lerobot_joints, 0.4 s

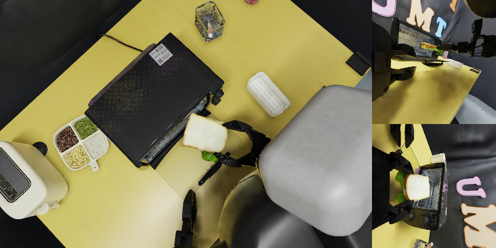R joints 52 -9 16 -118 15 -16 21, 213 15 120, 71 66 -25, 68 -73 -1, 80. L joints 63 27 -3 -101 -81 -21 43, 97 163 50, 79 -57 -22, -33 -9 -94, 28. Camera 167 145 1001, 15 -8 -99, -48 -88 0
{"right_j1.pos": 52.1, "right_j2.pos": -9.0, "right_j3.pos": 16.1, "right_j4.pos": -118.1, "right_j5.pos": 14.6, "right_j6.pos": -16.0, "right_j7.pos": 21.2, "right_grip.pos": 87, "left_j1.pos": 62.9, "left_j2.pos": 27.0, "left_j3.pos": -3.0, "left_j4.pos": -101.0, "left_j5.pos": -81.4, "left_j6.pos": -21.4, "left_j7.pos": 43.5, "left_grip.pos": 31}

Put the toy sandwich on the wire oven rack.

{"right_j1.pos": 45.7, "right_j2.pos": -5.5, "right_j3.pos": 19.5, "right_j4.pos": -116.8, "right_j5.pos": 17.4, "right_j6.pos": -10.3, "right_j7.pos": 21.4, "right_grip.pos": 42, "left_j1.pos": 62.9, "left_j2.pos": 27.0, "left_j3.pos": -3.0, "left_j4.pos": -101.0, "left_j5.pos": -81.4, "left_j6.pos": -21.4, "left_j7.pos": 43.5, "left_grip.pos": 30}
